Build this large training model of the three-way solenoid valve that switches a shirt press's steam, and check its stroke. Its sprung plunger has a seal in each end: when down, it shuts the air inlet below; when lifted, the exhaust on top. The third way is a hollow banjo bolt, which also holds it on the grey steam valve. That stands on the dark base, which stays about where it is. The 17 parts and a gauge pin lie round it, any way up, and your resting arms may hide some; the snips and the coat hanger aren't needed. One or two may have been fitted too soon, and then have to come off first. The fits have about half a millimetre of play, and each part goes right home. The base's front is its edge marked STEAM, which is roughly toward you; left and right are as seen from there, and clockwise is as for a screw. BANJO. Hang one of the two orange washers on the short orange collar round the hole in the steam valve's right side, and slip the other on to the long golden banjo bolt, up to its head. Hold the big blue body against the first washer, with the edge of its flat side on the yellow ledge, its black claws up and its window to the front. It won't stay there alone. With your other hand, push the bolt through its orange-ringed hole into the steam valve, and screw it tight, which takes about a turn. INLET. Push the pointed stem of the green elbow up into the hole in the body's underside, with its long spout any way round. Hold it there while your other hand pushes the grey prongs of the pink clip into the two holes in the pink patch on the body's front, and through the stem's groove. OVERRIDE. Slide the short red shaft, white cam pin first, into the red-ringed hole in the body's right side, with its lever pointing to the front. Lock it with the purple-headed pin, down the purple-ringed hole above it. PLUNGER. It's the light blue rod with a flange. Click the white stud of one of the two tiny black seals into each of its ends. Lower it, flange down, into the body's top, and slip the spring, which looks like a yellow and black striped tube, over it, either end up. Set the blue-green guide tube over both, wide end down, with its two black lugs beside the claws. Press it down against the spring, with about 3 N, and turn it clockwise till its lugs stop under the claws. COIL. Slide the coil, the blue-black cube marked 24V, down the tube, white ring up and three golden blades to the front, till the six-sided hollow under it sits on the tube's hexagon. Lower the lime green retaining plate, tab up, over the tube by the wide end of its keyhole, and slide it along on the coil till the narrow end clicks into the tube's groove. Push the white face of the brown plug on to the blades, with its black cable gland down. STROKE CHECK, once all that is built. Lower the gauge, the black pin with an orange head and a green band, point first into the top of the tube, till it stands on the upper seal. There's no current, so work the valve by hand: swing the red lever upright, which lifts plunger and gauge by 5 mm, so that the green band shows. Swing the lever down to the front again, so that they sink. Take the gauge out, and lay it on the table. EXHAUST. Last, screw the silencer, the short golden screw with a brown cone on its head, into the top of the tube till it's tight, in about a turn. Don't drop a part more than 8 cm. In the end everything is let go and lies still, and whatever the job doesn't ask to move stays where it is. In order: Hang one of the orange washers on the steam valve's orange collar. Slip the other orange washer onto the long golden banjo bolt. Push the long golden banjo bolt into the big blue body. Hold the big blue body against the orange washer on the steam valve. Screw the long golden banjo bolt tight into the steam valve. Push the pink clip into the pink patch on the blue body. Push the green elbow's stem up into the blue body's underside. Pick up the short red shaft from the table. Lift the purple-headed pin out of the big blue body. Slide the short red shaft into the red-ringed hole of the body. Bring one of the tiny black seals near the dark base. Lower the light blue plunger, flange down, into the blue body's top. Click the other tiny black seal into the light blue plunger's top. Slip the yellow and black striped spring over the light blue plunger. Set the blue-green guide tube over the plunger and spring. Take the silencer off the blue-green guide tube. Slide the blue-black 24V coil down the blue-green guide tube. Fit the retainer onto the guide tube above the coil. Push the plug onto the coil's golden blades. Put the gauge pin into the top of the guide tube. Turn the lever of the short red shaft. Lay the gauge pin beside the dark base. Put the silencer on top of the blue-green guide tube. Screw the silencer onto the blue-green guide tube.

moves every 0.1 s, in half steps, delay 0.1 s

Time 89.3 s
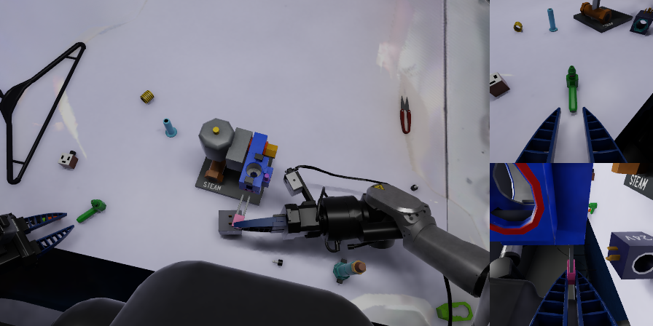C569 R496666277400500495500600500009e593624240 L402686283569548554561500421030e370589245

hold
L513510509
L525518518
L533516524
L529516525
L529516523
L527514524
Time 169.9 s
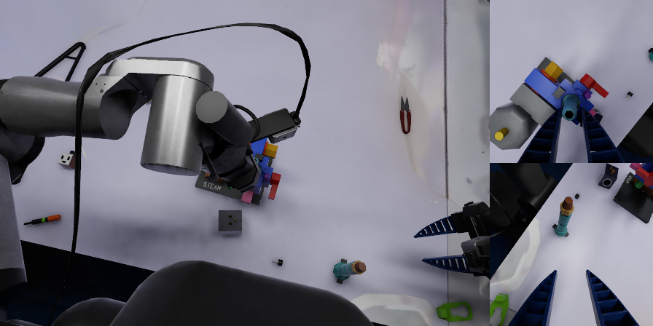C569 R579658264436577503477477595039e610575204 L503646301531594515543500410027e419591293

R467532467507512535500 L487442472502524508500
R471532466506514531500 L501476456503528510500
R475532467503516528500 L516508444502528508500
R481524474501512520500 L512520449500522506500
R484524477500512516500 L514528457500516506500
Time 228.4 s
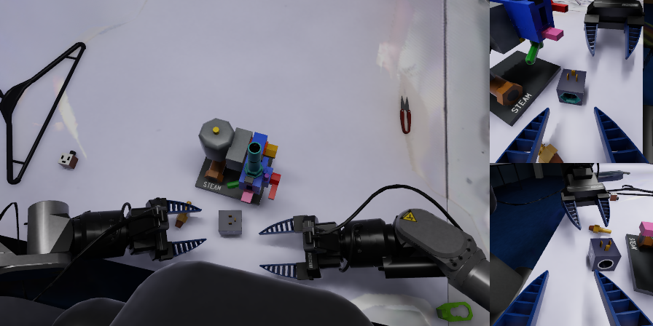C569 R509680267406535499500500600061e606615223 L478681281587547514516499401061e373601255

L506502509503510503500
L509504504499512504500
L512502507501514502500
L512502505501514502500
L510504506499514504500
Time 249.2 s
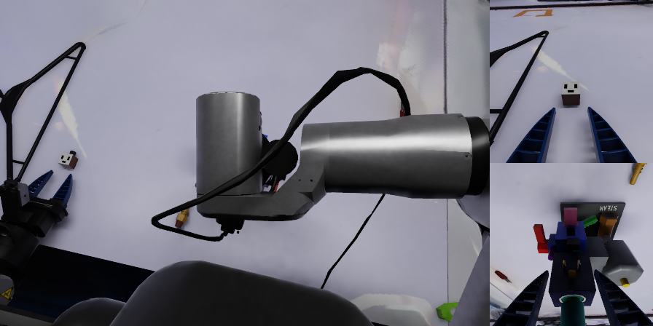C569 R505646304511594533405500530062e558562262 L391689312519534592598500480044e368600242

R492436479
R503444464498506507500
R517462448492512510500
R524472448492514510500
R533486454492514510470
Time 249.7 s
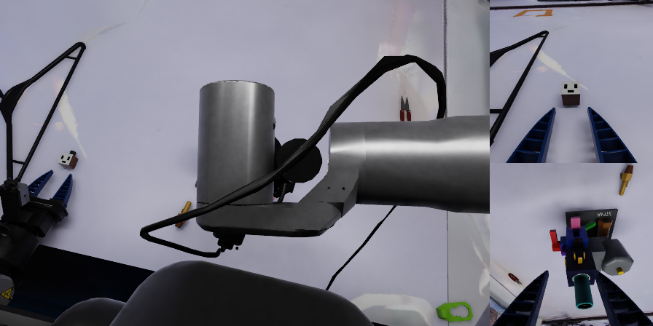C569 R508635293508596528407497537062e564557257 L391689312519534592598500480044e368600242

R548498454492516510470
R554506453490516511483
R532504471496508507500
R535508474495510505500
R549512466494514508500
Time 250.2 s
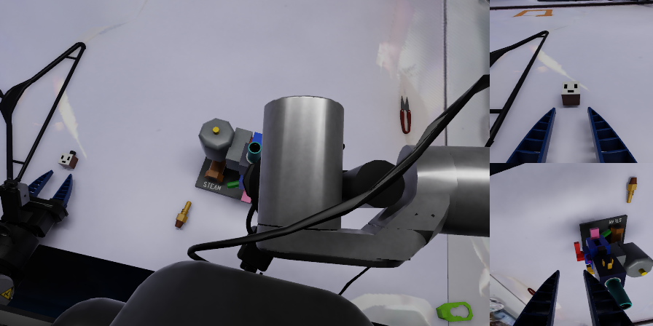C569 R518636283504598521412493548032e577557251 L391689312519534592598500480044e368600242

R561516463492516508500
R538510478495510505500
R536512478495510505500
R550518470494512508500
R562522467493516506500
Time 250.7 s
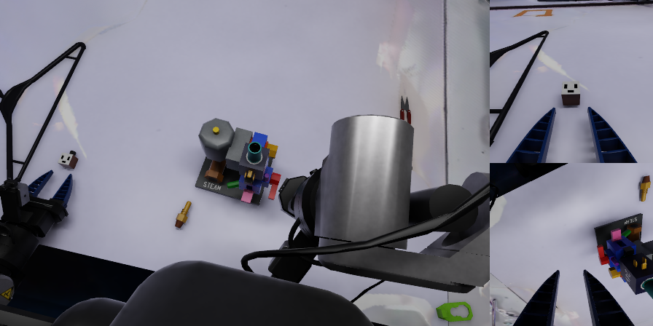C569 R531639275500599516419491558032e589560242 L391689312519534592598500480044e368600242

R540516479495510503500
R538516480495510505500
R554522476493514506500
R564528469493516506500
R538518480495510503500
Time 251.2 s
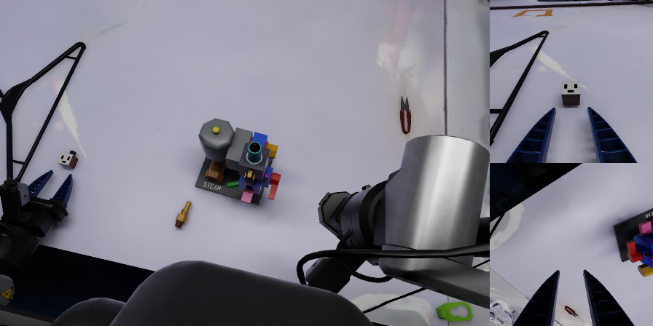C569 R544644269497599511426491567032e600564229 L391689312519534592598500480044e368600242

R541518481497510503500
R554524478495514505500
R563530473493518506500
R539518484497510503500
R541520481496510501500
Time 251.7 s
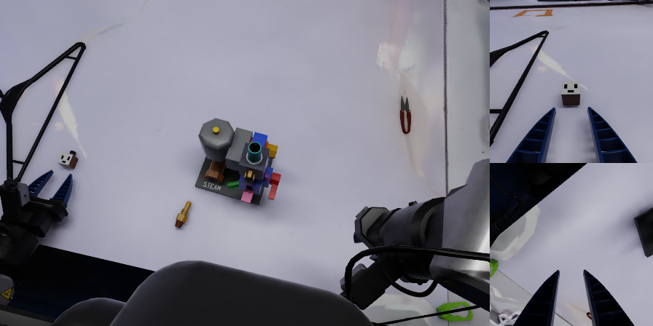C569 R555649263495600507434491574032e606567215 L391689312519534592598500480044e368600242

R552526478495514503500
R561532474493518506500
R542520485497512503500
R541520483497512503500
R552528478497514503500
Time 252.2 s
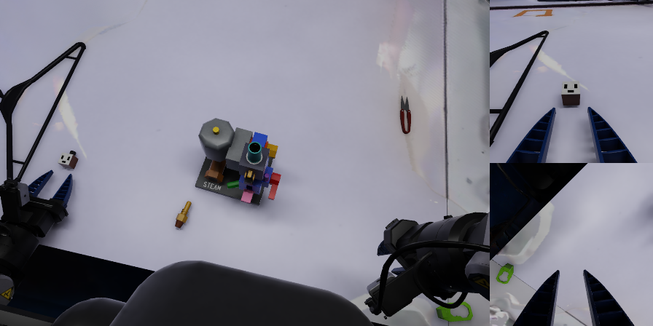C569 R566655259492600504441492581032e608569204 L391689312519534592598500480044e368600242

R563534473495520503500
R539522482497514503500
R541522483496514501500
R552530478495516503500
R561534472495520503500
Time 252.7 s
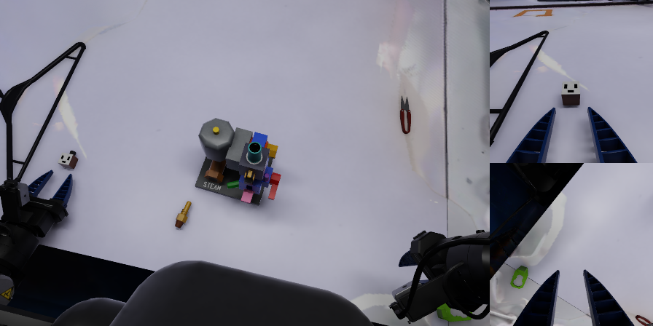C569 R579662253489599501453494588032e608570195 L391689312519534592598500480044e368600242

R541522481496514501500
R538524480496514501500
R550532477497516503500
R560538468495522503500
R540524479497516503500
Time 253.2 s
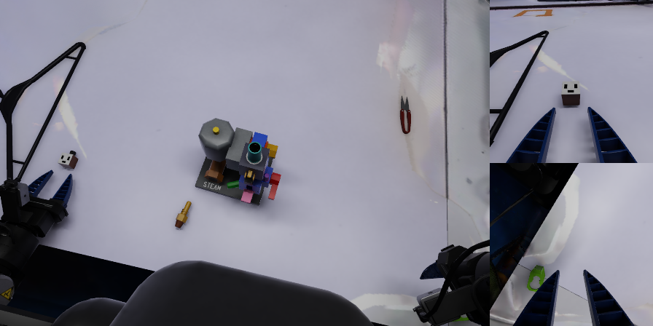C569 R591670247487599500466496594032e607571189 L391689312519534592598500480044e368600242

R535526476497516503500
R542534472497520503500
R547536467497522503500
R535526476498516501500e496488499
R525524479496514501500e497488505
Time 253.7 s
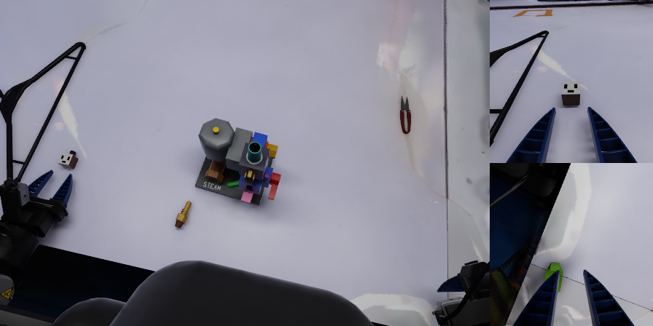C569 R600677242485599500481497598032e607571186 L391689312519534592598500480044e368600242

R519524478496512501500
R518520483498510501500
R515516486499508502500
R512514489501508502500
R510512491500506500500
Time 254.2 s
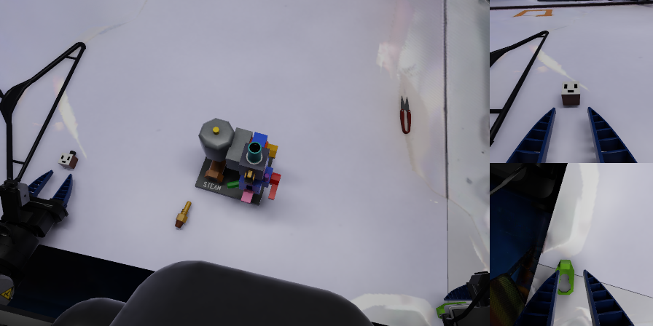C569 R603681238483599500489498599032e606570187 L391689312519534592598500480044e368600242

R510510489498506501500
R510508491498506501500
R508510492500506500500
R507510494
R505506495e500492508
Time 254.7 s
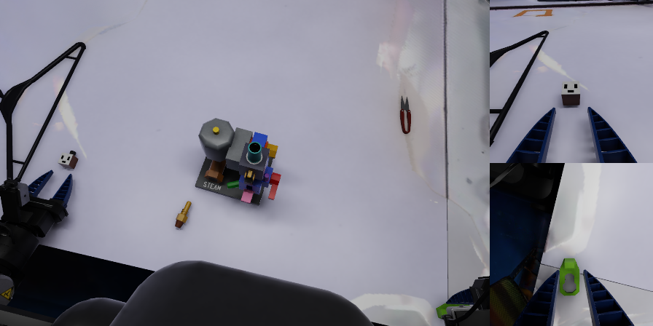C569 R605684236483598500493499600032e606570187 L391689312519534592598500480044e368600242

Re498492509
hold
hold
hold
hold
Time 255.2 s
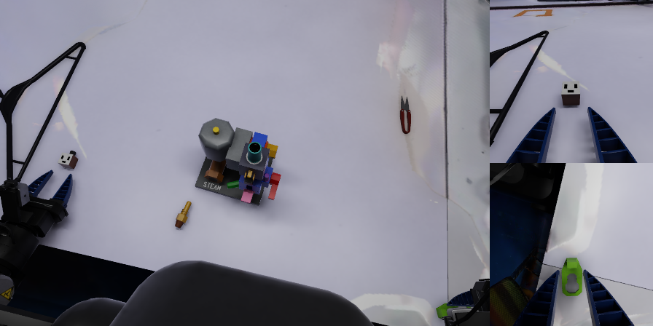C569 R605684236483598500494499600032e606569188 L391689312519534592598500480044e368600242

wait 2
R496516501
R494532500
R492538494
R494536493
R497524495
R499512496
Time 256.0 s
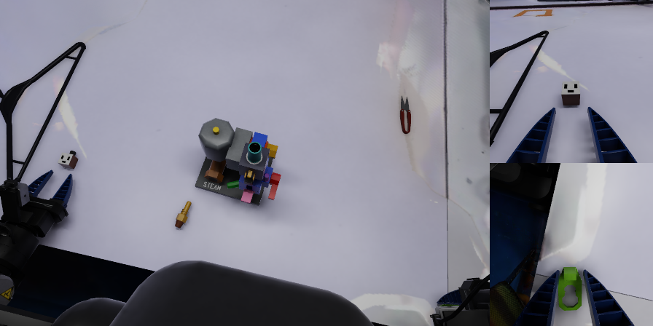C569 R604691236482598501494498600032e608571191 L391689312519534592598500480044e368600242

R501506498498500499468
R501504498498500501468
R499500496498500501483
R501500496500500500485
R499500496500500500485
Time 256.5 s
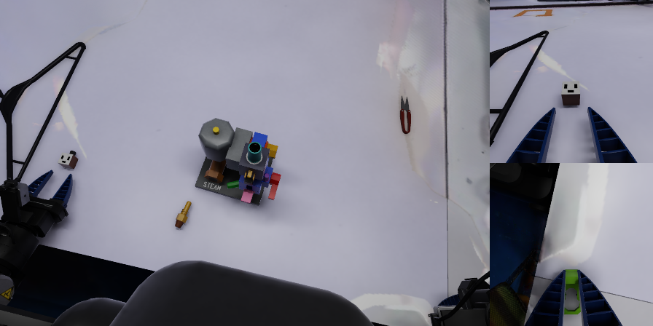C569 R604692236483598500493499600015e608572192 L391689312519534592598500480044e368600242

R499500498500502500485
R493480506496504501490
R485460514491508504490
R465444548489518507490
R450438569487524507490
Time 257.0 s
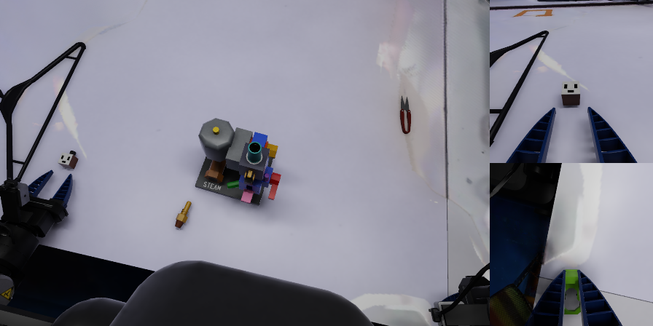C569 R600685239479598494503507600015e608572194 L391689312519534592598500480044e368600242

R436436581491520506490
R436436579495518503490
R431436576497514503490
R430434574497512503490
R430434572499512502490
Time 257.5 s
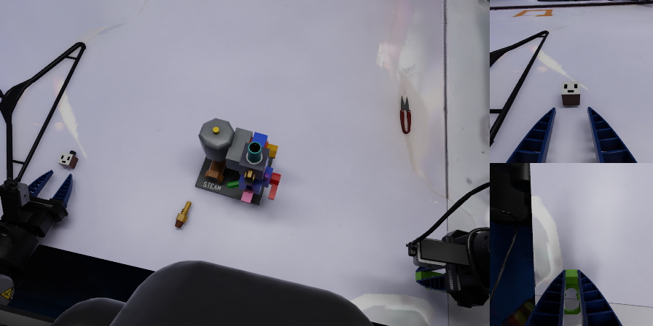C569 R583669256474596490521516597015e609574205 L391689312519534592598500480044e368600242

R430436572501514502490
R428436571501512502490
R427436569501512502490e492516564
R425438569502512499490e489514567
R425440567502510501490
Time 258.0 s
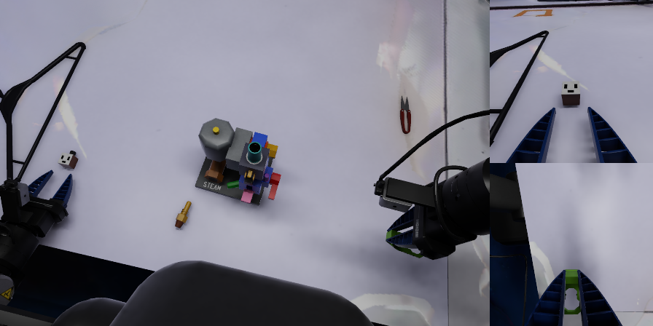C569 R565654273472596492535518592015e607576221 L391689312519534592598500480044e368600242

R422438566502510501490
R422438566502512499490
R432448555502508499490
R442456546502506499490
R447460541502506499490e462468543
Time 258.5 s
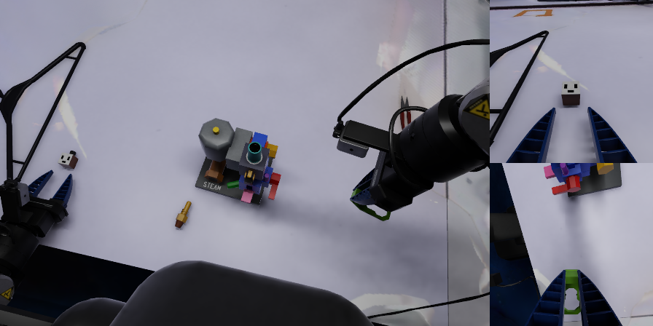C569 R548641288472596495544517588015e600575237 L391689312519534592598500480044e368600242

R463474526e473466522
R470476527501506498490
R457470534501508498490
R444464539502508499490
R465476524e466470519
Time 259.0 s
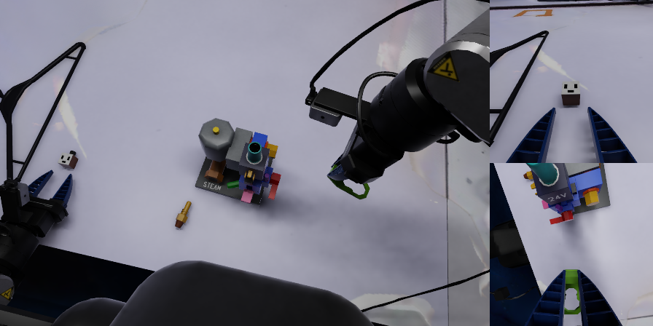C569 R536633296473596498550516585015e591569245 L391689312519534592598500480044e368600242

R463476524501504498490e463464518
R457472534503508495490
R441466536503508497490
R464478522501506498490
R462480522501506498490
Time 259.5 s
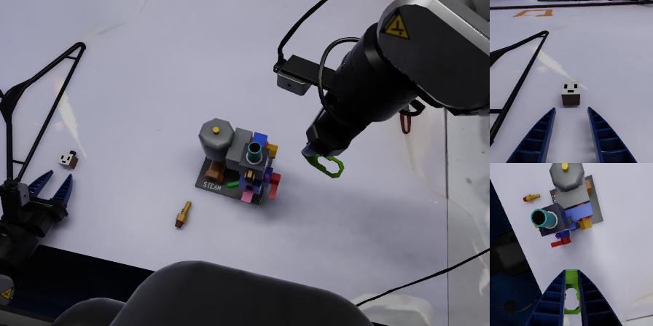C569 R526627303475597501555513583015e580563252 L391689312519534592598500480044e368600242

R450476530503510497490
R438472533503510495490
R462482522503506497490
R458488519505508497490
R446488524505512495490e441480513
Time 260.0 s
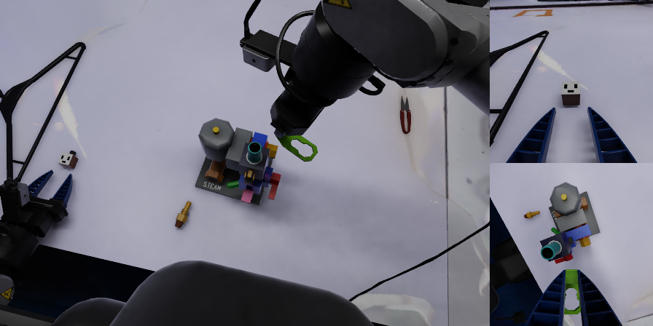C569 R515623309478597505563510577015e569560257 L391689312519534592598500480044e368600242

R436486523504510493490
R458488519505508495490
R467502507505506495490
R472512503504508493490
R473514499502506493490
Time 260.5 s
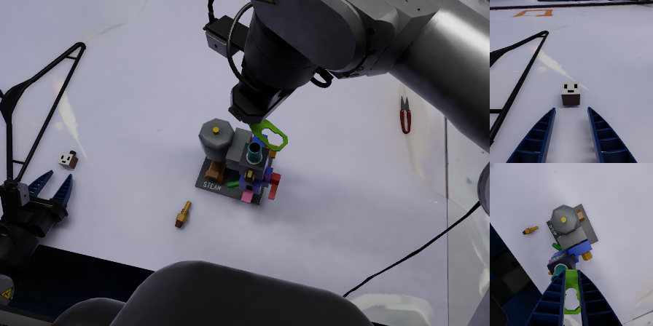C569 R503622312484598510569504572015e558557260 L391689312519534592598500480044e368600242

R479512499503504495490
R484510500503504497490
R485508500503504497490
R487506499
R487504499501502498490e490510509
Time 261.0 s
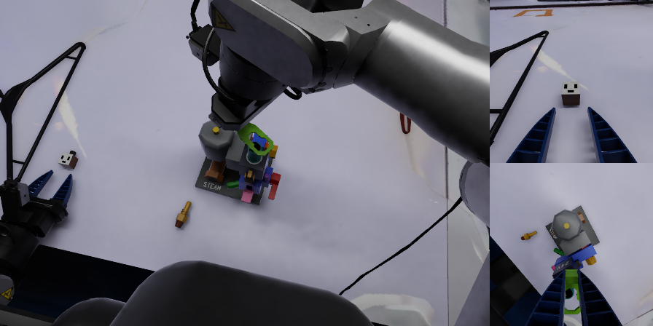C569 R499625312487598512572501569015e554557261 L391689312519534592598500480044e368600242

R488504501501502496490e490510509
R483506498501502498490
R490504501
hold
hold
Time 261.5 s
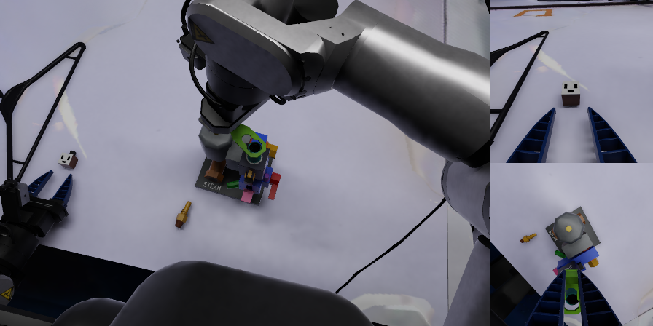C569 R497626312490599513574498568015e551558262 L391689312519534592598500480044e368600242

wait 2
R500502500500496500490
R501506502498494501490
R501510502
R500508500
R500506500
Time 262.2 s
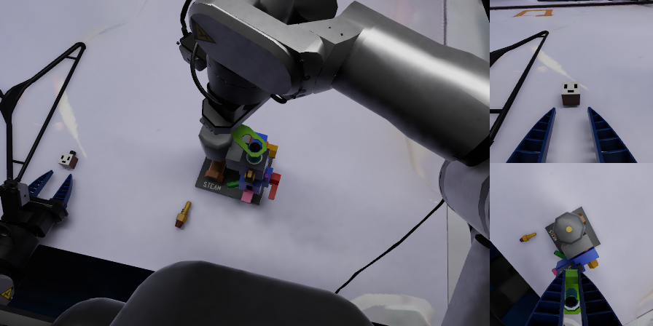C569 R497627312489599513572499569015e551559262 L391689312519534592598500480044e368600242

R500508500
R502510499
R502510499
R502512499
R502514499
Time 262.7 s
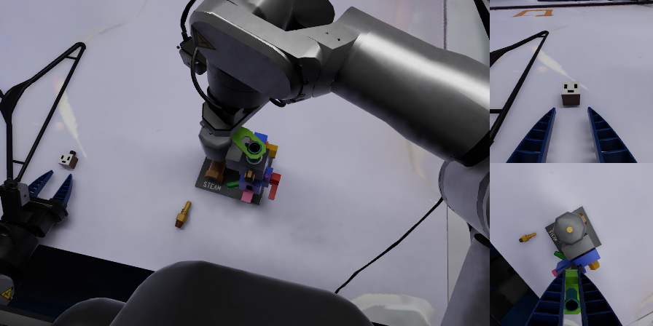C569 R497629312489599513572499570015e552560262 L391689312519534592598500480044e368600242

R502512499
R502510501
R502512501
R502514501
R502514499
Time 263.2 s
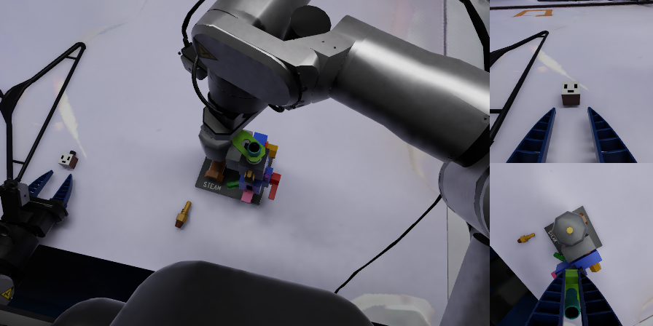C569 R497632312489599513572499570015e552561263 L391689312519534592598500480044e368600242

R502514499
R502512499
R504512501
R504514501
R502512501
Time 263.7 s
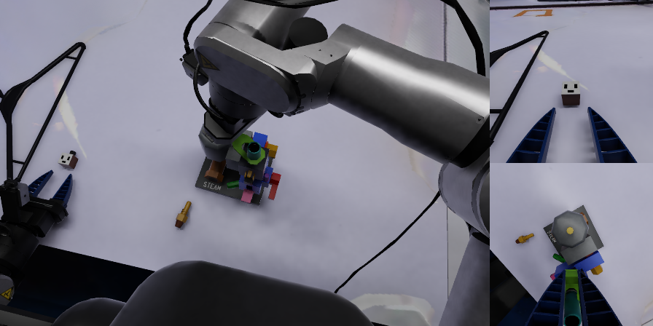C569 R497636312489599513572499570015e553562264 L391689312519534592598500480044e368600242

R502508499
R502508499
R502510499e505512505
R502508501e505512505
R499504498
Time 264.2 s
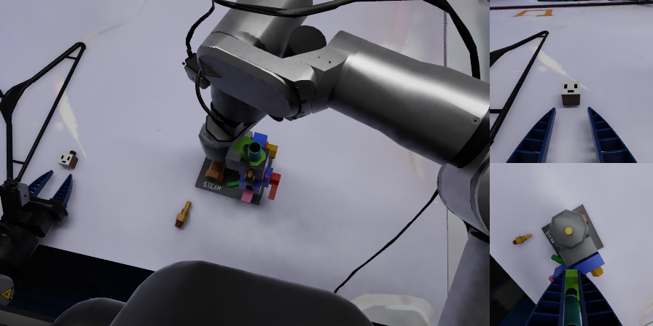C569 R497638312489599513572499569015e553563264 L391689312519534592598500480044e368600242

R500500500
hold
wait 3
R501500498
R505500495
R506500492
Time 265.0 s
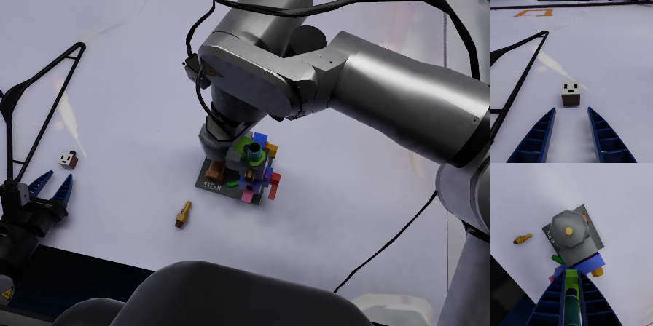C569 R497638312489599513572499570015e554564264 L391689312519534592598500480044e368600242

R508500492
R508500492
R507500494502500501490
R507500494
R509500494
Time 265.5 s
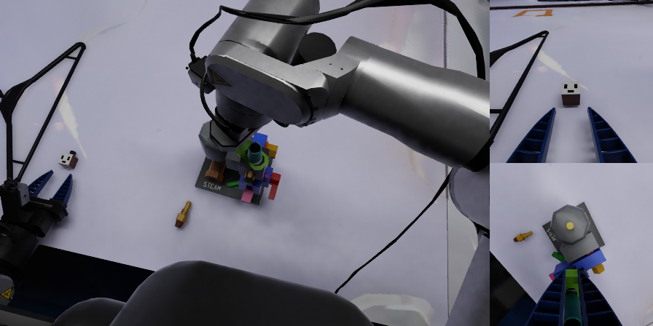C569 R498638310489598514572499570015e557563263 L391689312519534592598500480044e368600242

R509500494
R509500494
R508500492
R510500491
R510500491
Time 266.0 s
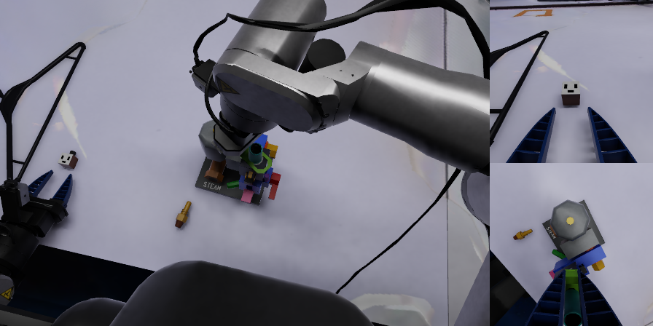C569 R500638308489598514572499570015e559562262 L391689312519534592598500480044e368600242

R509500494
R505500495
R505500495
R503500497e507508502
R503500497
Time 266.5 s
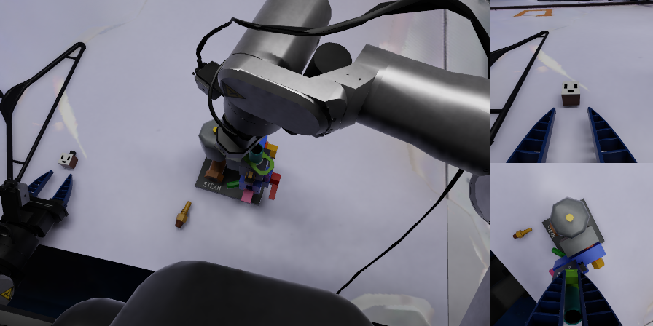C569 R501637308488598514572498570015e560562262 L391689312519534592598500480044e368600242

R503502495
R503502495
R503500495
R503500495
R503502495500502500518 L491484498505490503513
R503502497500502500518 L483470498511480503513
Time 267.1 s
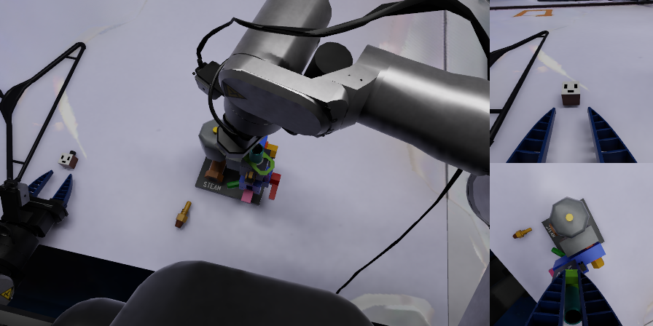C569 R501638308488598514572499569019e561563262 L390688312516533593598501483050e368600242

R502500499500500500513 L477458498511472503508
L473452499510466506500
R501488502 L474450503508464508500
R502478499 L476454504506462507500
R503458497502500506500 L479456508502462506500
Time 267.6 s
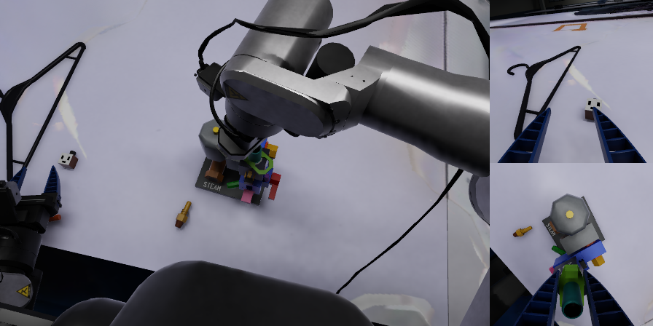C569 R502636307489598514572499569032e564562261 L382676312484525595599509514058e368599243

R505442495504502509500 L482458511495464505500
R509442496508504523500 L486460516493464504500
R511450493509504535500 L488462518492464502500
R523468492508506539508 L493466520489466499500
R526480487508506539508 L495472522485466498500
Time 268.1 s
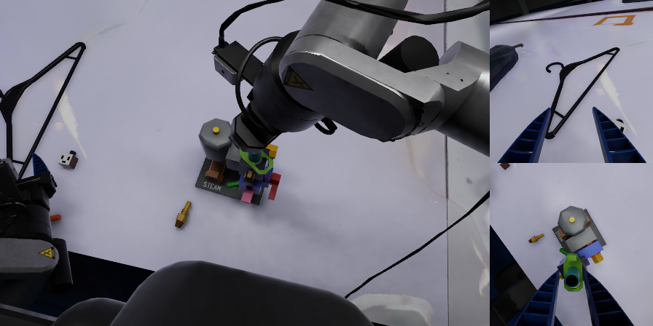C569 R504624305467592520573512567035e578562252 L377668314451532581587516546058e370597247

R535494485508508537500 L498472525484468496500
R537502484508506537500e594554434 L503476528483470492500
R541514483506506538500e587560428 L503480528482474486500
R543524483504506538500 L504482530481476484500
R549534481502506539500 L501482529479478483500e509492518
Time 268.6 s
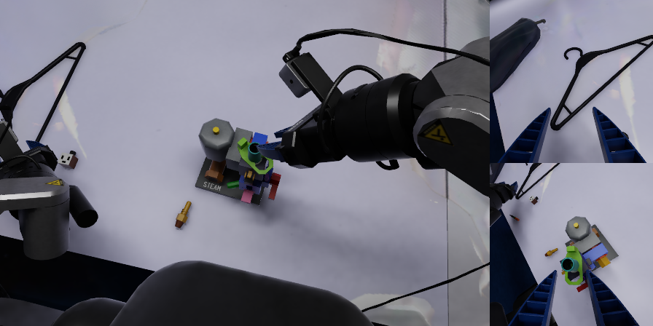C569 R513624301438574527568532566039e600573236 L375665318435551556573522565058e372596254

R549542483502506539500 L505488528480478478500
R551552482502506539500 L505492526479480475500
R549558483500506539500 L509496525478482473500
R550564485498506538500 L507494525483484474500
R547566490497506536500 L510500522485484473500
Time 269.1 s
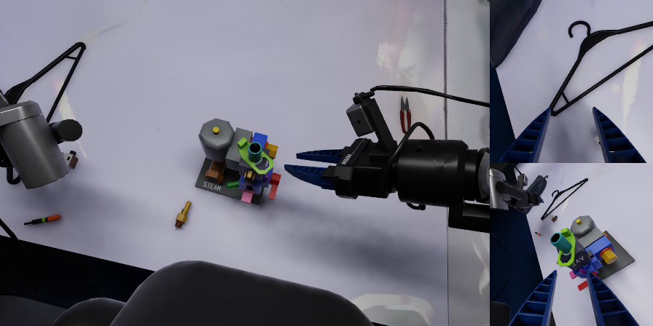C569 R524635297416545531553552567039e610586219 L377664323442575531566521572058e374594258

R531546492497506521500 L504498515491490482500
R523548492497504521500 L505502513491492482500e507490511
R525552493500500533500 L507506513485488475500
R523550494496502524500e497574495 L504500514491490482500
R514536498498502517500e495558495 L507504513492490477500
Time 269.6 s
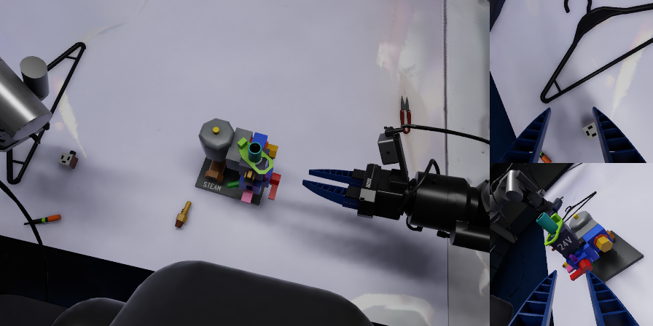C569 R531648294408525531540564566039e611601216 L378665326455587517563517576058e376595261

R510528499503500518500 L513510511486488471500
R512538499499500519500 L512510515487486466500
R512538499499500519500 L516512512488486464500
R506530500498502517500 L513514511491482465500
R502524501499502513500 L515516509491482465500
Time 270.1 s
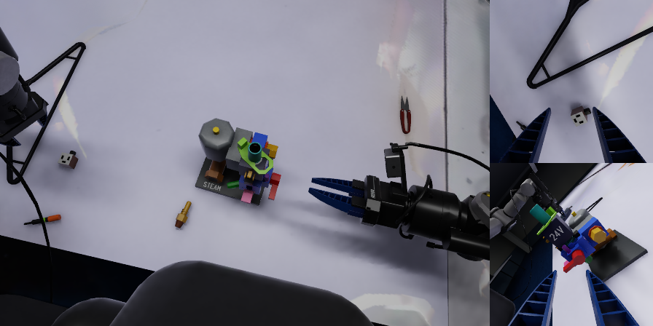C569 R533655294405509531529568567039e608615216 L382669328482598502557509582058e379599265

R502520499501500510500 L518518504491482467500e513506517
R502520499499500511500 L518518504491480467500e513506517
R500520500499500511500 L514520498492478469500
R500520500500498508500 L517522494492474469500
R501520502500498508500 L515522488493474473500
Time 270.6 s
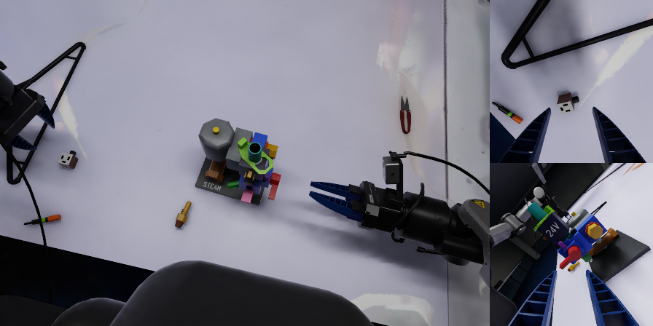C569 R534660293405500530522570568039e604623218 L387675328513599494542500591058e381602269

R501518502500500508500 L513522486494476477500
R500512500500500506500 L508516490496482485500
R500506500 L504514491495486489500
L506512492496490491500
L506510490496492493500
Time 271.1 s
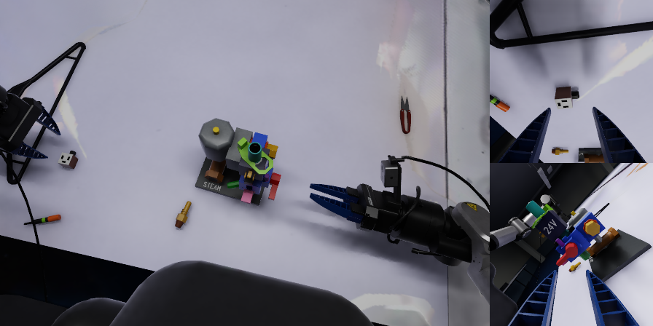C569 R534662293405496530519571568039e602627220 L389679325528596492528500596058e381606268

L504508493498492494500e494494493
L502510493498492494500e494494491
L499510490497492497500
L502508491497492497500
L501504496
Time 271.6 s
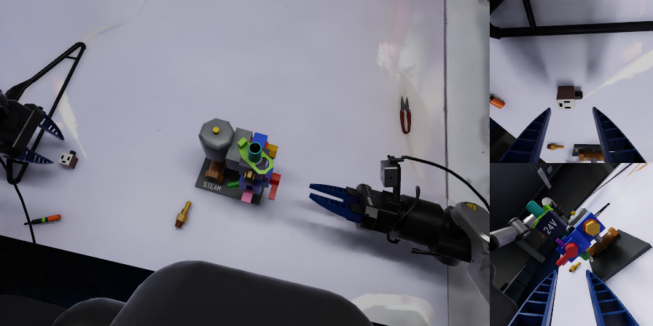C569 R534662293405496530518571568039e602627220 L391681323533594493521500598058e381606267

hold
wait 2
L504514499
L508530498
L513536495
L513534495
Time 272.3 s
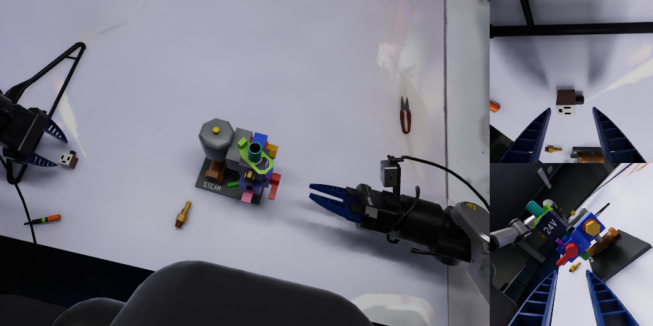C569 R534662293405496530518571568039e602627220 L392686323534594493520500598058e381608267

L511534493
L509534494
L507522494
L503512497
L501506498500500500460
